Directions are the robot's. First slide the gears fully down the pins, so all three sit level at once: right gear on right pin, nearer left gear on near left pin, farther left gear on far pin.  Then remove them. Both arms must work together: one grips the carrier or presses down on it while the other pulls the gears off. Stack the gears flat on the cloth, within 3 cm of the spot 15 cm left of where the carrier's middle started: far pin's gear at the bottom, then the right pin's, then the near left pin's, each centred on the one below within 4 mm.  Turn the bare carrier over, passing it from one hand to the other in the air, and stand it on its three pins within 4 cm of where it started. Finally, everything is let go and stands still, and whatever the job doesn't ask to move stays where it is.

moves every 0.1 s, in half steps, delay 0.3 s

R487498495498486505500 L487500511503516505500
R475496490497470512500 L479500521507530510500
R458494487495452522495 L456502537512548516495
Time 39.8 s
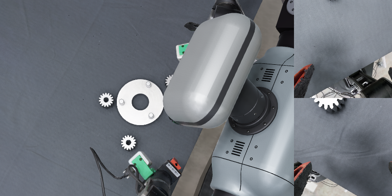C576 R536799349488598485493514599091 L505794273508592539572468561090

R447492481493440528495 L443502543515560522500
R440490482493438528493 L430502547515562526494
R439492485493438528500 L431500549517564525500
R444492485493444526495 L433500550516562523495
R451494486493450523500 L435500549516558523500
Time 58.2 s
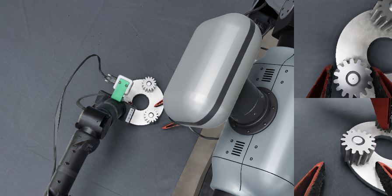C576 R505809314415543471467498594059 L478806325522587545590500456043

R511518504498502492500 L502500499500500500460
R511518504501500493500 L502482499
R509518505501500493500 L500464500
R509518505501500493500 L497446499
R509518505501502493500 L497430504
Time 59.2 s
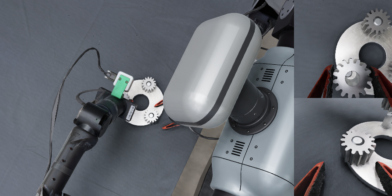C576 R505809314415543470467498594059 L479796324523587544590499456042

R509518505501502493500 L478510377
R509518505501502493500 L478514382
R509518505501502493500 L478516395
R509518505501502493500 L486530429
R509518505501502493500 L492542457
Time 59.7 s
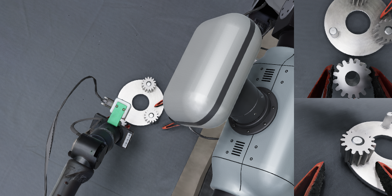C576 R505809314415543471467498594059 L477796304523587545589500455042

R509518505501502493500 L500540487
R509518505501502493500 L506530504
R509518505501502493500 L504514509
R509518505501500493500 L504500509
R509518505501500493500 L501496506
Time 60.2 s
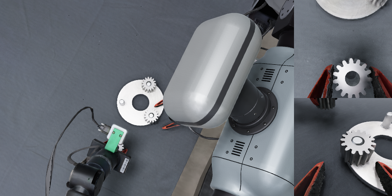C576 R505809314415543471467498594059 L475804291522587544590499457042

R509518505501502493500 L501496506
R509518505499502494500 L500496504
R509518505499502494500 L498494505
R509518505501500493500 L500496504
R509518505501500493500
R509518505501500493500
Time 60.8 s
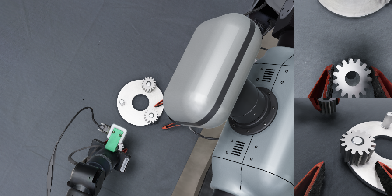C576 R505809314415543471467499594059 L475806291522587544590499457042

R509518505501500493500
R509518505501500493500
R509518505501502493500 L500506500
R509518505501502493500 L499514498
R509518505501502493500 L503518496
R509518505501502493500 L506518495
R509518505501502493500 L506512495499500498517
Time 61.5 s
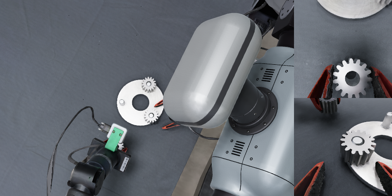C576 R505809314415543471467498594059 L475805292521587545590500457042

R509518505501500493500 L505508496499500498517
R509518505501500493500 L502506495499500498515
R509518505501502493500 L501508493
R509518505499502494500 L500480496
R509518505499502494500 L501450497
